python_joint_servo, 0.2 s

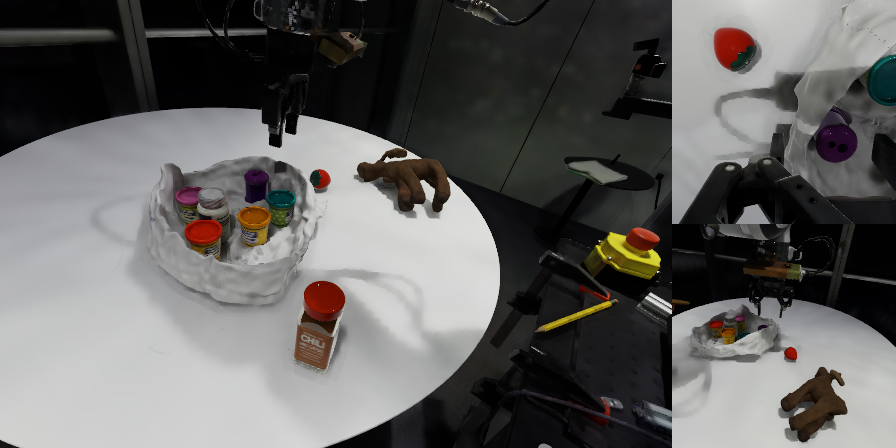R joints 5 36 1 -95 0 133 -19, 686 76 134, 1 2 -100, -41 91 1, 64. Camera 278 477 366, 45 -68 -58, -77 -63 14
arm.servo_j([0.085, 0.633, 0.022, -1.650, 0.001, 2.325, -0.329])
arm.gripper.move(0.064)

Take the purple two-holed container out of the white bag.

arm.servo_j([0.134, 0.736, 0.004, -1.507, -0.019, 2.258, -0.246])
